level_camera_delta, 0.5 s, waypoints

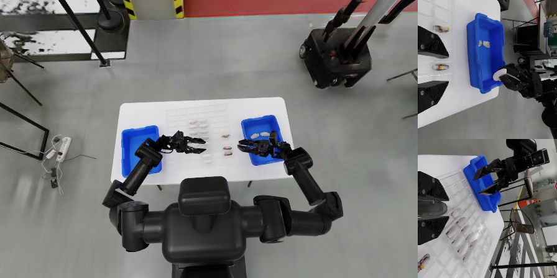R 173 1113 405, -91 32 27, 35 23 91, 22. L -32 1128 402, 90 43 7, 7 1 -100, 36. Camera 1328, 0 93 37, 100 0 0

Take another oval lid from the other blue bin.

R429483484518477527490 L535495483502500463501
